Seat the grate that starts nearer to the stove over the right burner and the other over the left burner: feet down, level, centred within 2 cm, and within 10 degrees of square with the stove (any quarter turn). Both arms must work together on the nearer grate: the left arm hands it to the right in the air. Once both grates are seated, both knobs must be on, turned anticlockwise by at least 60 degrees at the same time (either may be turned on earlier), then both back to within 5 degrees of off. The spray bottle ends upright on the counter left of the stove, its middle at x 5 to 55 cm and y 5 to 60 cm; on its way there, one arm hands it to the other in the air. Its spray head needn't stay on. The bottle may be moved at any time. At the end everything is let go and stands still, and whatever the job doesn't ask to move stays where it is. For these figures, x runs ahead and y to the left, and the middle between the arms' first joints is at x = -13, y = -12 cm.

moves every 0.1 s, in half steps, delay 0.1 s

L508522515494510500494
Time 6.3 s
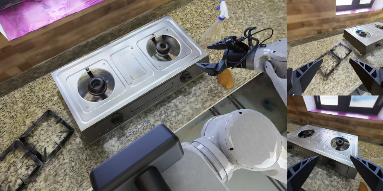C567 R554644353433557547556497583089e615613247 L385645237487560579599500517090e453644155

L514544529490520502494
L524572545483532504486
L530590556478542504489e440442471
L535598563475546504484e418430475
L539608562473548503488
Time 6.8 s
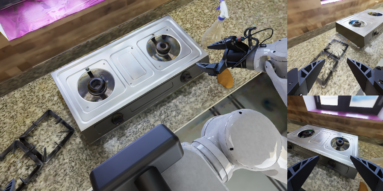C567 R554644353433557547556497583089e615613247 L390660249504569572599505490072e444639154

L538606563475548504483
L533600565475546504488
L530588559476544506486e380440554
L524578554479540505490e382432566
L515556537485528505491
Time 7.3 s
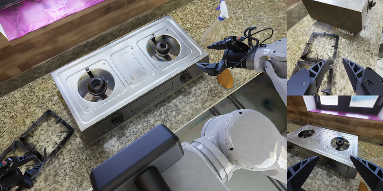C567 R554644353433557547556497583089e615613247 L400687264527583549587501451047e418626160

L503534527489520506495
L499514516496510504500
L492498509
L497496503
L499498501
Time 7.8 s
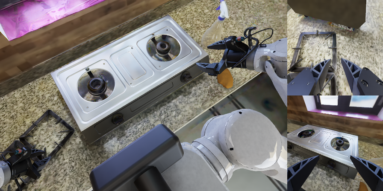C567 R554644353433557547556497583089e615613247 L401693269530587540580500441040e407620170

hold
L505522512
L513544522
L513546528
L512540529
L510534525
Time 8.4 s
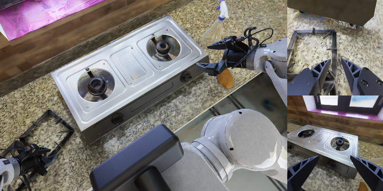C567 R554644353433557547556497583089e615613247 L404701272529587540580500440040e407625172

L510528519
L505514512501500499460
L502504504500500500460
L500502500500500500475
L500502500500500500483
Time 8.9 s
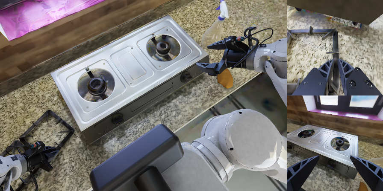C567 R554644353433557547556497583089e615613248 L405706275530586540580500441017e408630175

L500502500500500500483
L500502500500500500483
R470502497500492497500 L500472500
R443502495500484494500 L500442500
R405504490499472489493 L499398504
R383506490499466486493 L499374501
R367506486499462486490 L503366505
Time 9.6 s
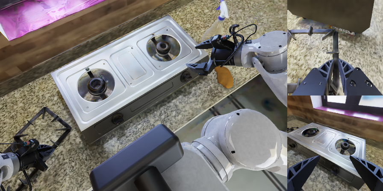C567 R537645352431562536542494591083e617611262 L405688276530586540581499441017e405623174

R366504485499462486493 L510368507500504503490e485458502
R365504484499460486490 L522368517501508501490e480460514
R366504485499460486493 L529366528503510503490
R366504488499460486491 L536368532503512505490
R366504488499460486494 L541364542506514505490
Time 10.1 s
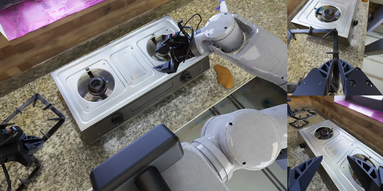C567 R506646349431571514511492599069e613605294 L412660277533587536578496437017e400614177

R369506488499462486491 L566398561510520504490
R369506488499464486493 L589430577510524504490e468518605
R369506488501462484491 L602496572507526501490e480522597
R369506488501462484494 L593542567506524503490
R368506489499464486491 L587568553500520500490
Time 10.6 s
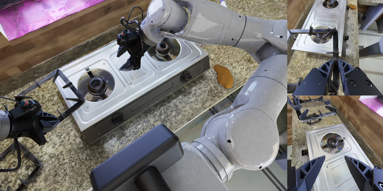C567 R472647347440579491476493597056e585595327 L431648292537587533566500425017e394618197

R370508489499464486493 L582566546501520499490
R385508491499468486492 L557550535501514499490
R396506493501472487495 L542536525500510497490e500502530
R419504497501478490495 L519516514e492482512
R436504497501484493500 L502498504
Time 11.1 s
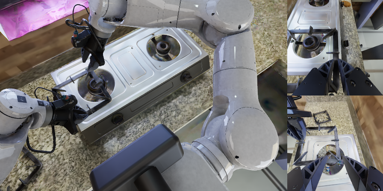C567 R443648344455585474448499585043e548588338 L447662301542586528556499417017e396626210

R467504500501494496500 L495494503
R490504499 L497496503
R500502503
hold
hold
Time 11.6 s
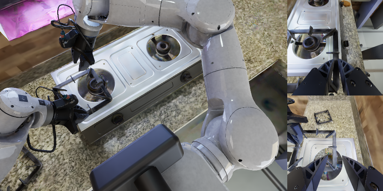C567 R437648344458587472444500583041e538587338 L446662301542586528556499417017e395624211

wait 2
R494526495
R488550489
R483554483
R481546483 Le493480496
R484536485 Le491476495
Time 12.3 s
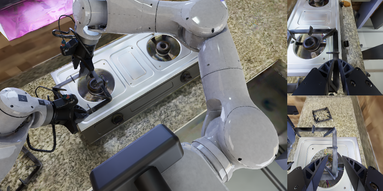C567 R434657342459587473444500583041e536591338 L447661302542586528556500417017e395624211

R485530490 L496500499
R491516495499500501460 L501502499
R497504497499500501460
R500498500500500500475
R500496497500500500485
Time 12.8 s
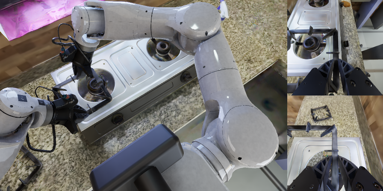C567 R432663340458587473444500583017e533594338 L446661301542586528556500417017e394622210

R498496496500500500485
R497496497499500501485
R497496497 L499500501500500503524
R499496499 L499500501501500501524
L501500499500500500518
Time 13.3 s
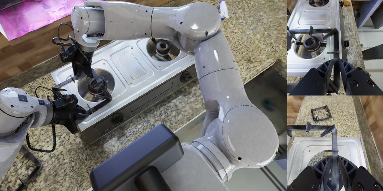C567 R432662340458587472444500583017e533594338 L446661302541587528556501417029e394621210

L504502496
L503502497
hold
hold
L490476491
L478452483
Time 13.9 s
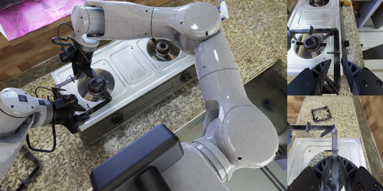C567 R432662340458586472444500583017e533594338 L446661301542587528556500417039e394620208

L446458465501494501500
L422478444501492501500e498450407
R523502513500510500490 L411516426499488501500e509448382
R550502526500520500490 L405542423500484503500
R582504541500532500490 L410556417499484501500
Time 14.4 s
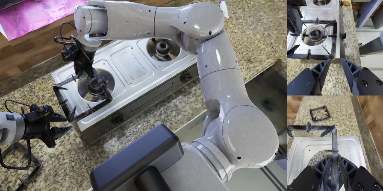C567 R435662342457586475449500586017e538594338 L431657289541586531559501419039e394610192

R598502547500538500490 L412558413496484502500
R609504552499542499490 L412558413494484500500
R611504553497544500490 L409560413496484499500
R614504556499544501490 L409558413497484500500
R614502556500544500490 L410558412496484502500
